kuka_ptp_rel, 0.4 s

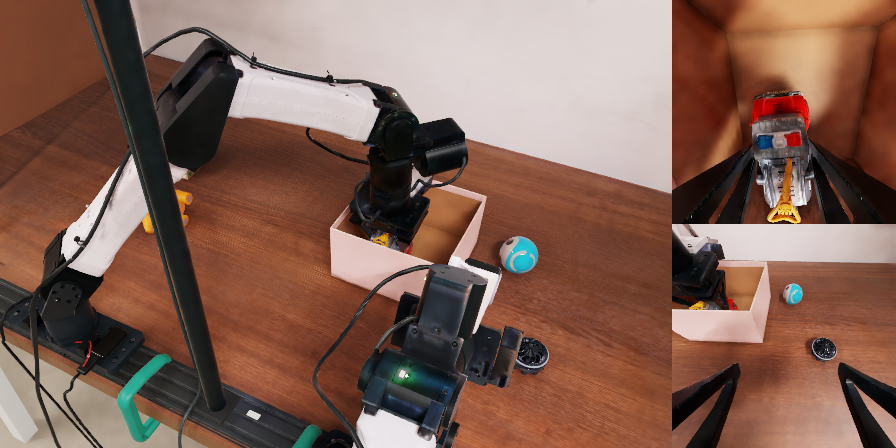R joints 1 0 10 -43 1 -1, 191 -247 115, 85 0 -53, 2 -100 3, 99. L joints -48 133 112 -63 -10 -45, 344 -78 61, 18 4 -98, -2 -100 -4, 51. Camera -318 -332 717, 66 35 -66, 46 -89 0

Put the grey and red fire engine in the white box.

L: PTP_REL {A1 -0.04, A2 0.13, A3 -3.04, A4 3.51, A5 -0.13, A6 0.10}
L: GRIP(10.5)
